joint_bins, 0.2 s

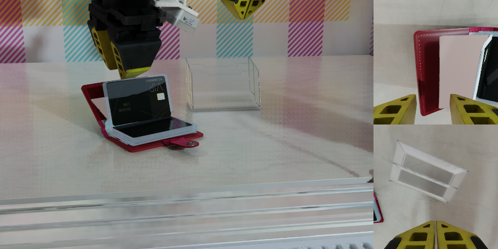R joints 29 110 98 -72 1 6, 340 -118 140, 9 4 -100, 39 -92 0, 0. L joints -50 108 79 -57 -16 13, 269 57 77, 25 12 -96, -84 -46 -27, 30. Camera -373 65 197, 94 -14 -30, -14 -99 0

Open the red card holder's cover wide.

128 128 128 128 128 128 0 118 128 123 133 122 118 82
